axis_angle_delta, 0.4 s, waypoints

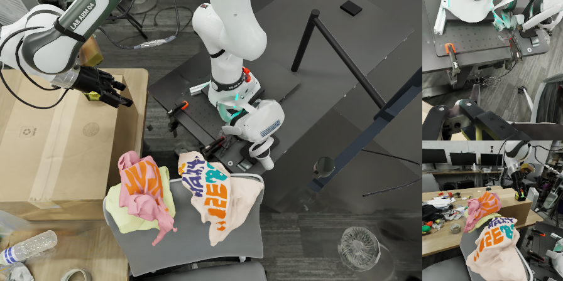R 364 -48 314, -56 36 -74, 23 93 28, 82. Camera 524 535 1093, -29 -35 -89, -76 65 0

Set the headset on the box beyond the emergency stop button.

position: -12.3 15.8 -4.0; rotation: 0.84 0.01 0.55 24.2; gripper: 8.2
